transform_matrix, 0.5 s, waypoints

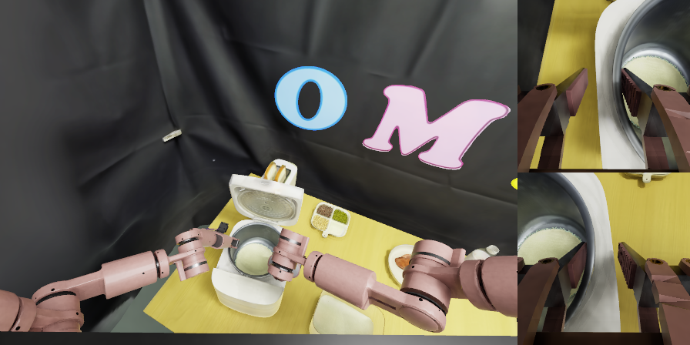R 443 -97 157, 48 -15 -86, -35 -94 -4, 36. L 522 106 156, 47 -20 -86, -35 -93 3, 38. Base. Camera 60 -1 975, 70 0 -71, 1 -100 0
right matrix: 0.802 -0.350 0.484 0.443 -0.319 -0.936 -0.148 -0.097 0.505 -0.035 -0.863 0.157; gripper: 0.036
left matrix: 0.809 -0.355 0.469 0.522 -0.293 -0.935 -0.201 0.106 0.510 0.025 -0.860 0.156; gripper: 0.038
base: 0.000 0.000 0.000

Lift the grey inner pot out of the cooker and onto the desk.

right matrix: 0.803 -0.351 0.482 0.441 -0.320 -0.936 -0.149 -0.099 0.503 -0.035 -0.863 0.155; gripper: 0.032
left matrix: 0.809 -0.357 0.467 0.522 -0.302 -0.934 -0.191 0.111 0.504 0.014 -0.863 0.153; gripper: 0.031
base: 0.000 0.000 0.009
